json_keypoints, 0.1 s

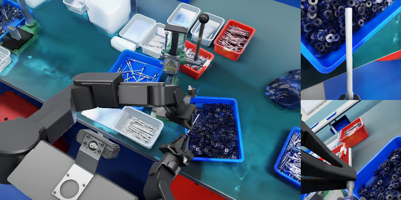R 390 -106 168, 100 -3 1, -2 -82 -57, 13. L 434 -103 175, -2 -54 -84, -3 -84 54, 6. Camera -81 -236 1137, 47 27 -84, 50 -86 0
{"right": {"points": [269.8, -102.2, 167.4, 390.1, -92.7, 177.9, 389.4, -119.8, 158.8]}, "left": {"points": [435.8, -38.4, 276.6, 433.6, -113.8, 182.4, 434.4, -92.0, 168.5]}}

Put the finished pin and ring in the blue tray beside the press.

{"right": {"points": [277.1, -104.1, 168.9, 397.2, -99.2, 175.0, 396.8, -115.5, 163.4]}, "left": {"points": [435.9, -38.1, 276.7, 433.8, -111.1, 180.9, 434.4, -94.3, 170.2]}}
